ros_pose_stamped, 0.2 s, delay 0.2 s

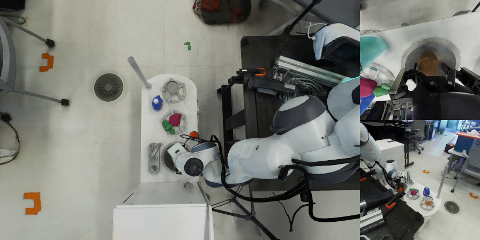R 596 231 -13, 20 -3 -98, 10 99 -1, 80. Camera 581 166 1035, 0 -13 -99, -100 -3 0
pose: {position: {x: 0.5964, y: 0.2306, z: -0.0131}, orientation: {x: 0.049, y: 0.994, z: -0.012, w: 0.099}}
gripper: {position: 0.0804}

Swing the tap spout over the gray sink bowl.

pose: {position: {x: 0.5904, y: 0.2294, z: 0.0478}, orientation: {x: 0.029, y: 0.995, z: -0.012, w: 0.098}}
gripper: {position: 0.0760}
